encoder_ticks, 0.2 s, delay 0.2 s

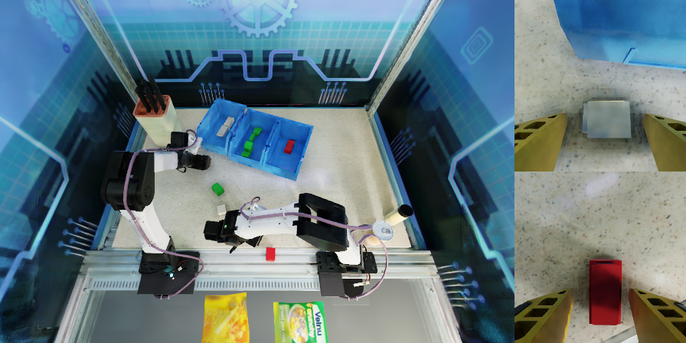R joints 81 119 80 -58 22 112, 114 26 26, 35 -18 -92, -48 -88 -1, 58. L joints -2 109 55 -3 7 8, 426 265 14, 53 -14 -84, -24 -97 1, 76. Camera -113 2 847, 50 0 -87, 0 -100 0
2975,3400,2956,1383,2302,3317,58,2021,3287,2675,2011,2123,2144,76

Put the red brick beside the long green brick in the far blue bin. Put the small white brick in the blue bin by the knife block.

2975,3415,2951,1386,2305,3317,57,2019,3288,2676,2013,2115,2142,76
